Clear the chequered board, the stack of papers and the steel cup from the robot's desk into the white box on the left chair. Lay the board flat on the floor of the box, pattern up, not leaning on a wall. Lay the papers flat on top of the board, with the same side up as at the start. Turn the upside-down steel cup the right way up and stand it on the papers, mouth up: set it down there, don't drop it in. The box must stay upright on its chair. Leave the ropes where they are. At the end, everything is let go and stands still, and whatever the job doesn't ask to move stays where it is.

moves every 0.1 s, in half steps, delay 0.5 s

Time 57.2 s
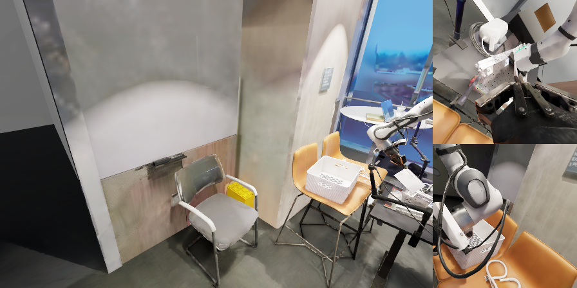C525 R830698571545560434481434427005e843578538

R428440498510522502496
R448448496507516501496
R444450495509516501496
R438454498510518502496
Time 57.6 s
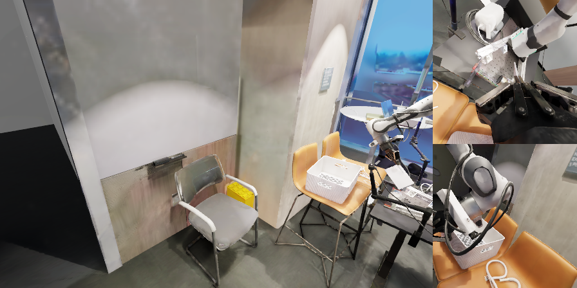C525 R818693575533567434475439425005e844577536

R426454500512522504496
R446462496509516501496
R444462495509516501496
R436464497510518502496
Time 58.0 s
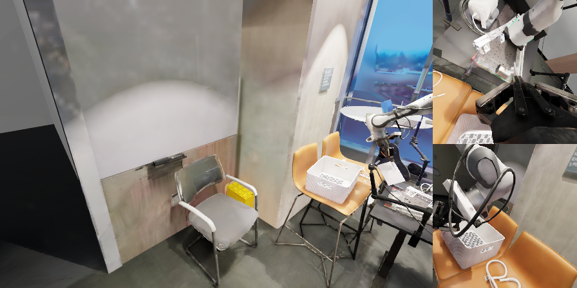C525 R808688578523572435470442425005e844577535

R422464500510520504496
R416464501513520505496
R414466501512520504496
R414468501512520504496
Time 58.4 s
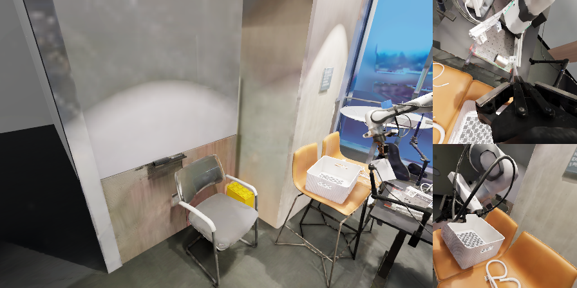C525 R798684580515576437465445424005e844576534

R413472499510520504496
R411476500510520502496
R411480500510518502496
R439486495504512500496
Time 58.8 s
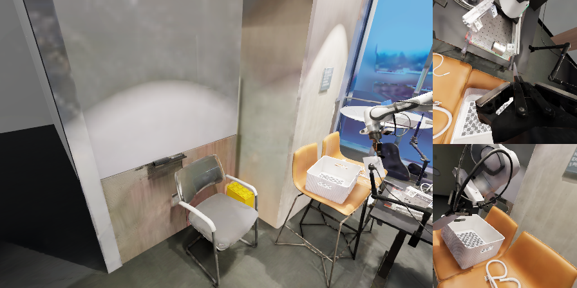C525 R785681583504581442459448425005e843576533

R438492496504512500496
R430496499504514500496
R416498502507514501496
R436498497504510498496
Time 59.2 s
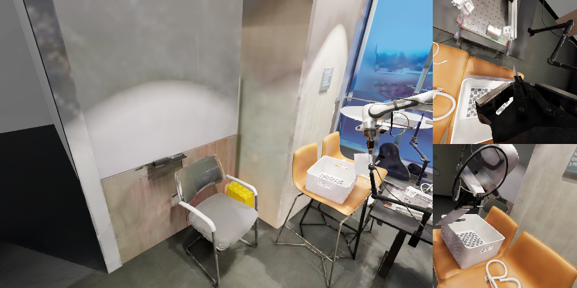C525 R770678586494585448453452426005e842576533

R433498495504510498496
R428498498504512500496
R415496503505514502496
R436496497502510499496
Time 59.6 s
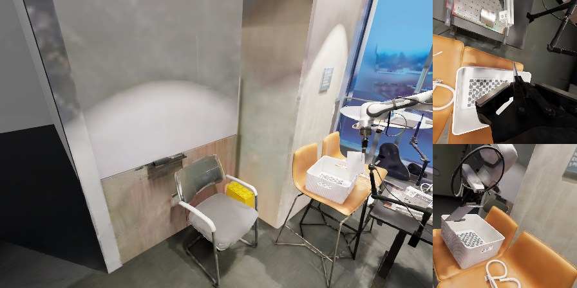C525 R759677588488588453449454427005e840577533

R431498496504510498496
R426500499504512500496
R418498502505514502496
R433498495504510500496
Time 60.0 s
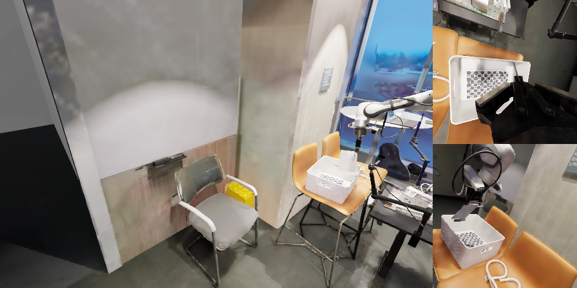C525 R748677590482589458446456429005e837578534

R441500494502508499496
R450500495502508499496
R455500495501506497496
R460500493501506497496
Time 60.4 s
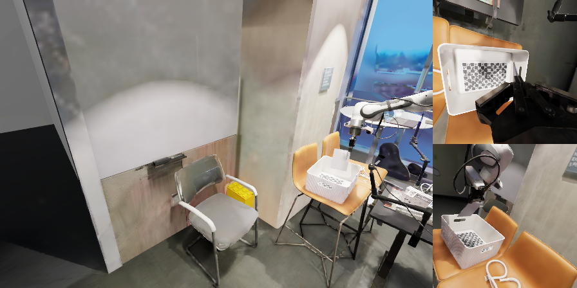C525 R737677592477590463442457431005e834580536

R466500491
R472500490501504497496
R476500488
R479500487
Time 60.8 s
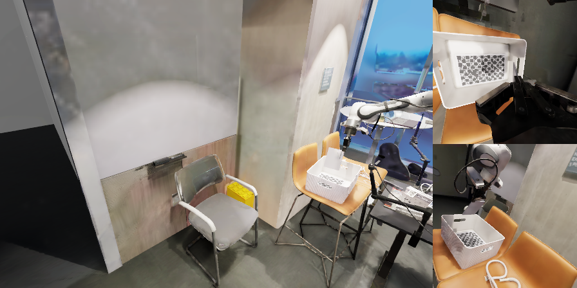C525 R727677594473591467439458433005e830582537

R481500486500502496496
R479500487
R486500486
R492500486
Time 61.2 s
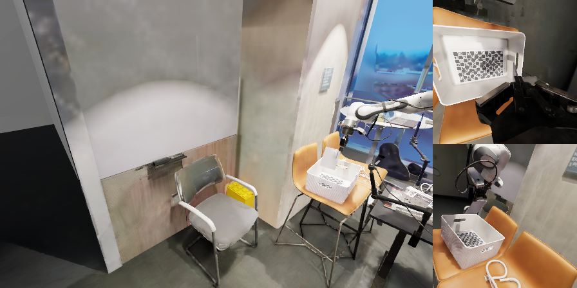C525 R722677595471591470438458434005e828583538

R498502486
R500502485
R503502486
R504500490
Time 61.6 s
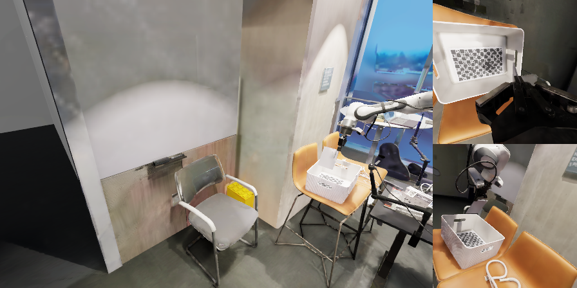C525 R719676596470591471437458435005e827584538

R509500496
R511500500
R510500502
R505500502
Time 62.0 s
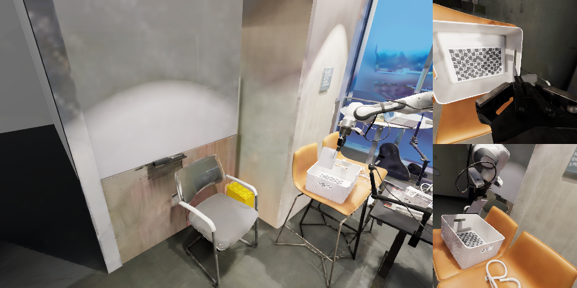C525 R718676595470591471437458435005e826584538

hold
hold
hold
hold
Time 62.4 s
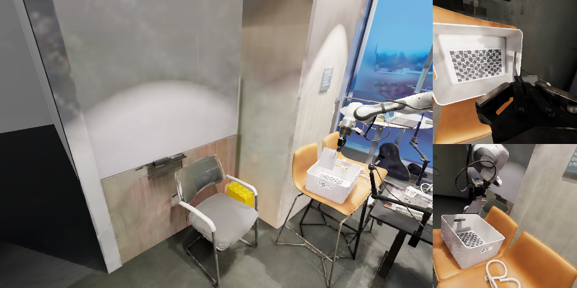C525 R718677594472591470436459435005e826584538

hold
hold
hold
R500530500
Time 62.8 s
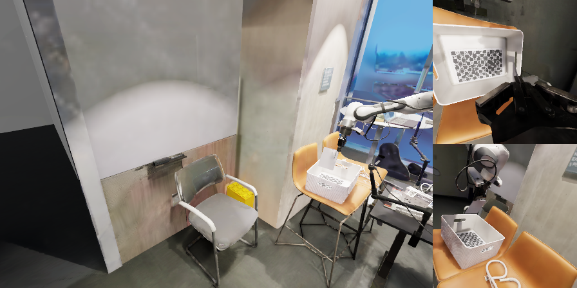C525 R719677594472591470436459435005e826584538

R499560498
R499588498
R499576498
R498582496
R498582496503498507496
R498590494503498507496
R499568492501500508496
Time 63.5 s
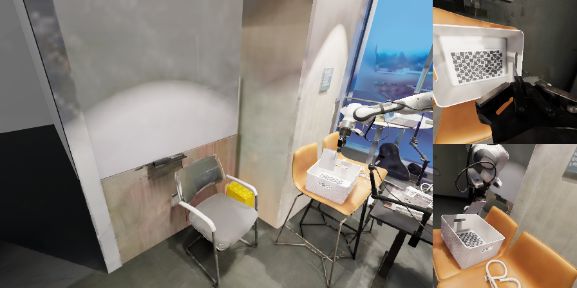C525 R719680594473591470436460435005e825585539

R496572491501500508496
R495576489501500508496
R495586489501498508496
R495596489499498509496
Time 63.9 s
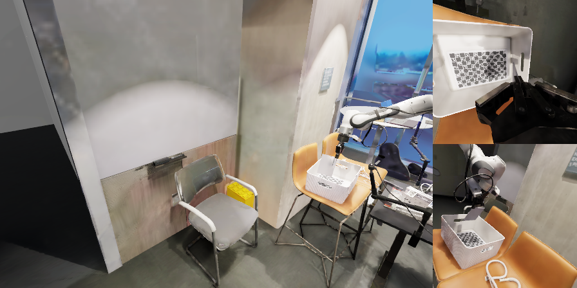C525 R719692594475592470435461435005e822588541

R496602491499500509496
R497576493499500507496
R498564494500500506496
R496552495501500508496
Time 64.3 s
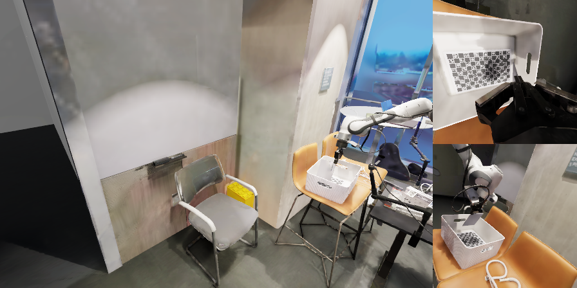C525 R719704594475592471435461435005e819592544

R496542500501500508496
R499540503501500508496
R509538511499500509496
R516536522499500509496
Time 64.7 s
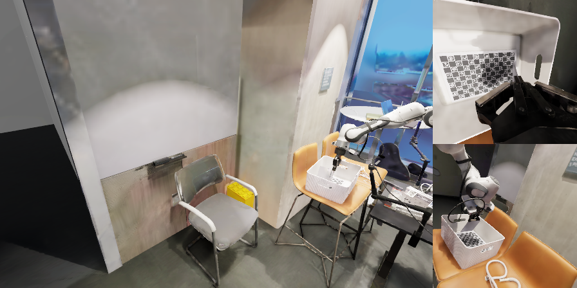C525 R719718593475592470435461435005e815597547

R526538530499500509496
R533548538499502509496
R537562543499502507496
R540570544499502507495
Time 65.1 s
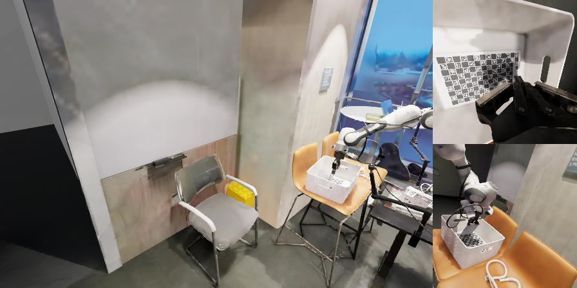C525 R719725593475592470435462434005e813599548

R537578541497502508495
R531584537498502510494
R522586532498502510494
R514584524499502509493
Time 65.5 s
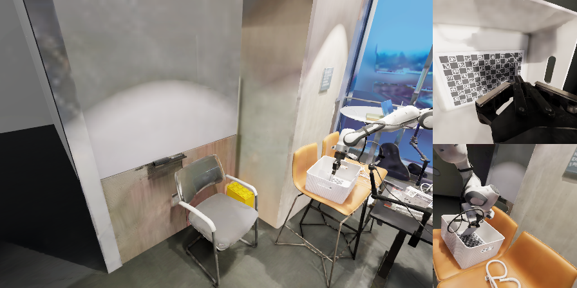C525 R723727597474591469436460434005e814601551

R504568514499502509493
R494560507499502509493
R490550502499502509492
R487546501499502509492
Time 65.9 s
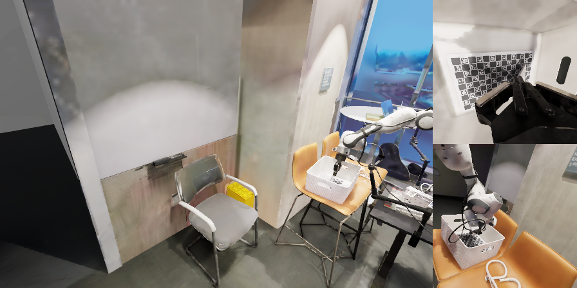C525 R729735603472590467437457435007e815605556

R487538499499502509492
R487534499499500509492
R487532499499500509492
R487530499499502509492
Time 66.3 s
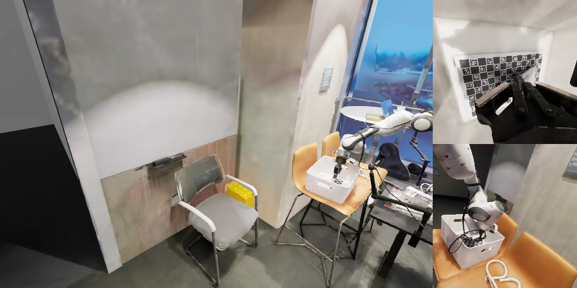C525 R733743606472590467437456436008e815609560

R487530501499502509492
R489526500499502509492
R490520502501502508492
R493516503501502508493
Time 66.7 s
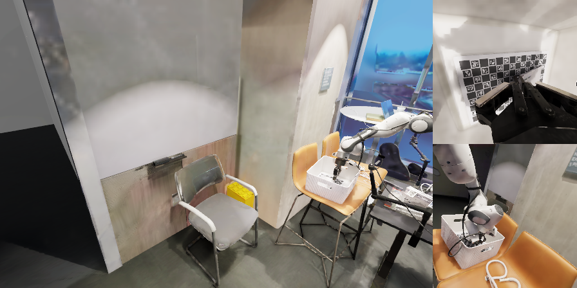C525 R733747606471590466437456436008e814612562

R493512505501502508493
R493512505501502508493
R493512505501502508493
R497510503501500508493
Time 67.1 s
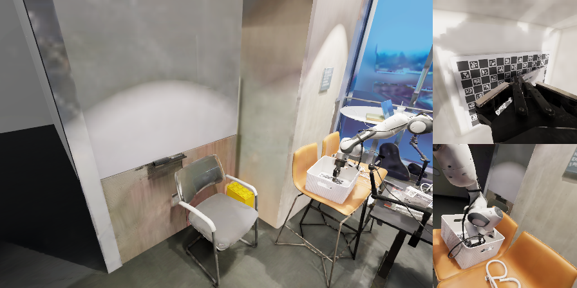C525 R733750606471589465437455437008e814614562

R502508504
R503504503
R506500504503500501494
R506496504
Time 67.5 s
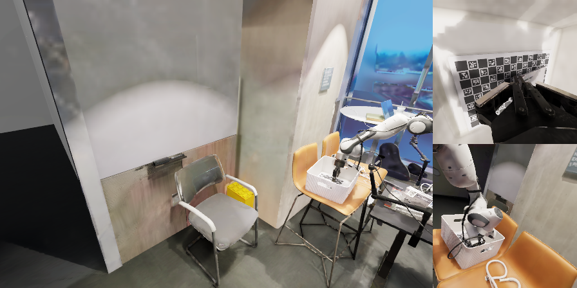C525 R732750606470589465437454437008e814615563

R507494501
R500500500
hold
hold
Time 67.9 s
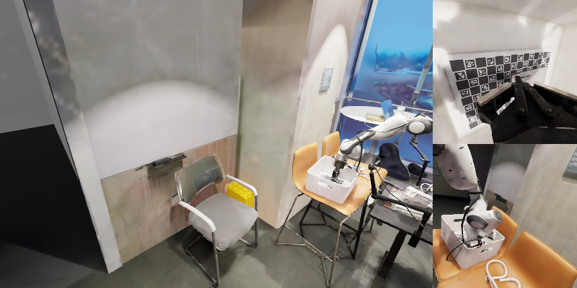C525 R731752606467588466438452437000e814616564

hold
R492484492
R485466485
R484434476501496497514
R483402470500494494507
R490366461500488489516
R502344454499484483507
R517336452502482478520
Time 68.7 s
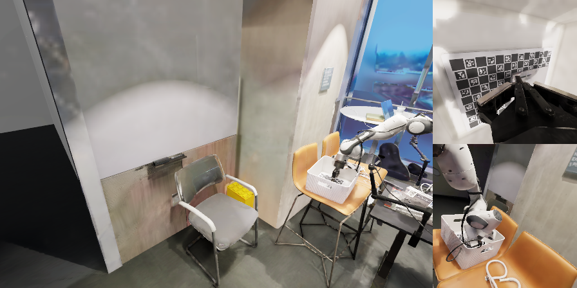C525 R731752606466588466439452437000e814616564

R527336450503482475511
R539354447504482472521
R546370444503480471512
R556396442504478468517
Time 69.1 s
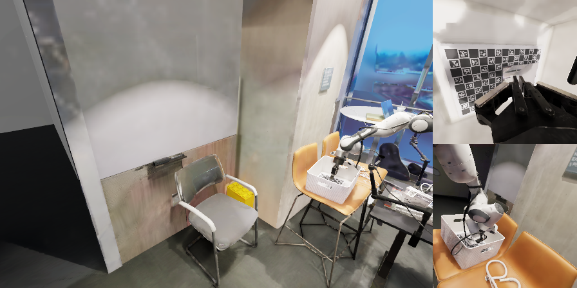C525 R727744606466588466442452434010e815612562

R561414440506474467508
R571438438507472465512
R579452435509470464506
R585466434511466463511
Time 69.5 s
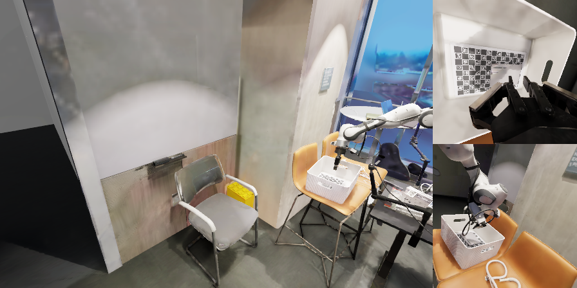C525 R727718602478591464449458425035e818600553

R591472432511464463506
R593474433511462463510
R596474434511460465505
R597472436511460465512
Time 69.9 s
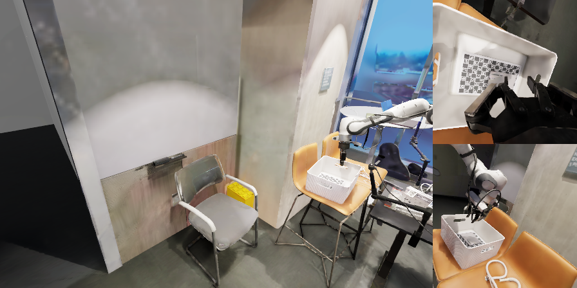C525 R734707595495593465458466416051e820593547

R597472436514460466507
R597474436514458466512
R597478436514458466505
R597484436512458467510
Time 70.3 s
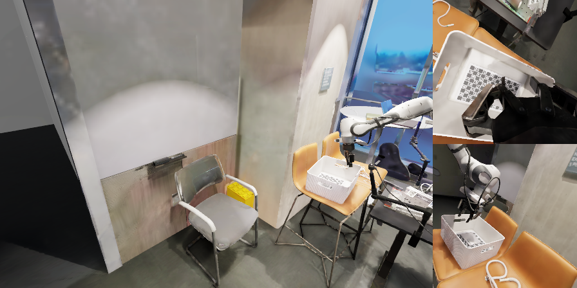C525 R745705587516594469471475408063e821589542

R595488436512458467506
R594494439513456469507
R592498440515456468500
R592502440515456470500
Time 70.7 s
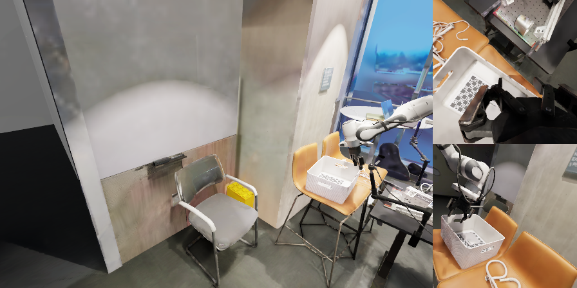C525 R756704579536591479489482402076e822586536

R592506440515456470500
R591510442515456470500
R588514446516458472500
R565504464516470480500
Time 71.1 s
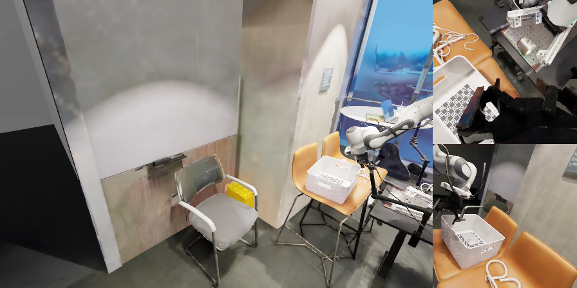C525 R768706570553585492509486401084e823583531

R561508466516470482500
R561512466518468482500
R549508473518474486500
R550514468518474486500
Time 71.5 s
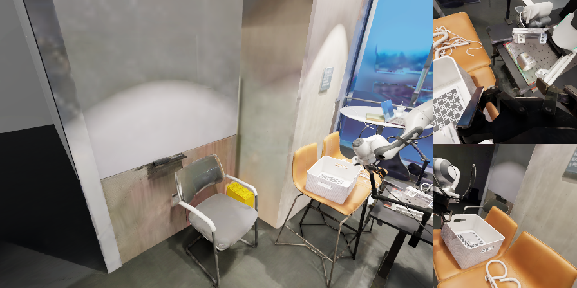C525 R780711561565575509530486406084e823582526

R544516471517474489500
R542518471517474489500
R529514481517482493500
R524512484516484496500
